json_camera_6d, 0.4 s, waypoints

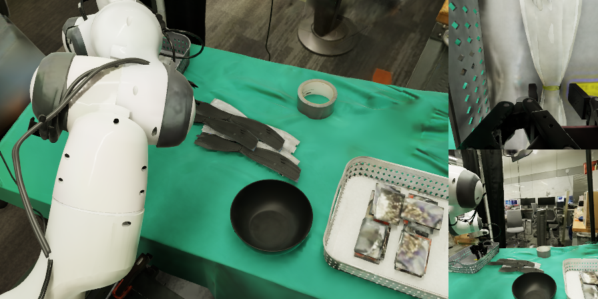R -220 -166 1265, 5 57 82, -92 -30 27, 36. Camera 961, 0 -56 -83
{"arm": {"position": [-0.220, -0.166, 1.265], "rotation": [-0.398, 0.765, -0.507, -0.916, -0.298, 0.268], "gripper": 0.036}}

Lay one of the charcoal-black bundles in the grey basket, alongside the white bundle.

{"arm": {"position": [-0.204, -0.205, 1.181], "rotation": [-0.651, 0.634, -0.418, -0.759, -0.525, 0.385], "gripper": 0.066}}
